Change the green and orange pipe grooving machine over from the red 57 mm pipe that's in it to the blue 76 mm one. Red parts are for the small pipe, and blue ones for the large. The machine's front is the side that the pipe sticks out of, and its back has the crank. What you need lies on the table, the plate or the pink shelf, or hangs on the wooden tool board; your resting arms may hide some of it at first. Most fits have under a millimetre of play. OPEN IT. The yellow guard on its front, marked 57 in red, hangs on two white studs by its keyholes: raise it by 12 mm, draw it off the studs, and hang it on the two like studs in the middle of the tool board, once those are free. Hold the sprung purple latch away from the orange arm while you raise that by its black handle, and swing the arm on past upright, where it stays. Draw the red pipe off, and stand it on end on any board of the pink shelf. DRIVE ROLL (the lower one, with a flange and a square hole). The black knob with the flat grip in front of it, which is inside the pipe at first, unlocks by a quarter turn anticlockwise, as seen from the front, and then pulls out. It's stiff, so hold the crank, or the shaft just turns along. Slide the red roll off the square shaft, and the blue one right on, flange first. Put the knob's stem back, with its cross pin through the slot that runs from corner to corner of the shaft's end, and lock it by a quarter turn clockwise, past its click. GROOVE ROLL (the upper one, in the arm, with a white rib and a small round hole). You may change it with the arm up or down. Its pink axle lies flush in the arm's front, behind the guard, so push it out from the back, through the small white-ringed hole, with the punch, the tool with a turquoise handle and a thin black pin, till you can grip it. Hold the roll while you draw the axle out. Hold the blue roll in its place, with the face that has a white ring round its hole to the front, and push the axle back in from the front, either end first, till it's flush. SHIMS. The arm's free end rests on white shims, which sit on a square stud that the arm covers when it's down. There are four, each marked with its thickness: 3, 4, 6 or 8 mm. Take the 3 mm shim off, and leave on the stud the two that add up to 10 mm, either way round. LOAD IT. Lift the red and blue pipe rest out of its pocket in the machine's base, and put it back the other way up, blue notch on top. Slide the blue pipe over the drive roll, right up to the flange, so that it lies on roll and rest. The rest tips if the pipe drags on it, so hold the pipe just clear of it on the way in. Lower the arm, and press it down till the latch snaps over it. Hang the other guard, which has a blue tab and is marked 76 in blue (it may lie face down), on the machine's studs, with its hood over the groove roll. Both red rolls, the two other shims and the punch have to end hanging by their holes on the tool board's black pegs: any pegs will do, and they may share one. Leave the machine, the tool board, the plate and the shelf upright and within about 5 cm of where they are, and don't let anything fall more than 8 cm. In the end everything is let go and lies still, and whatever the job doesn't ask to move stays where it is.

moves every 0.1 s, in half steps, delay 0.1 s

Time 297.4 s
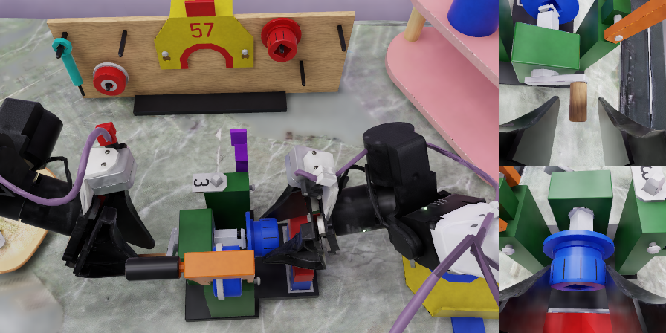C559 R502648311403525494495504600054 L468641301588545487504465406043

R498504504
R498504504
R498504504
R497506503
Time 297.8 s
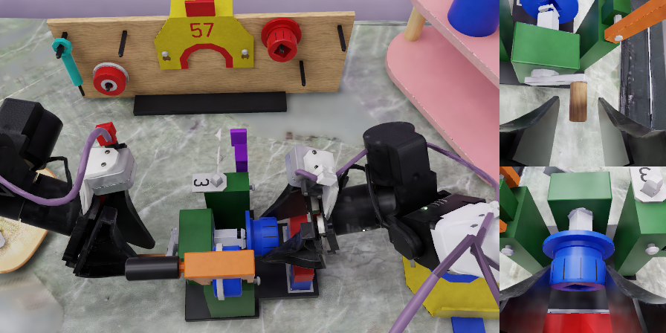C559 R502648311403524494495504600054 L468641301588545487504465406043

R500506503
R500506503
R501508502
R500508500
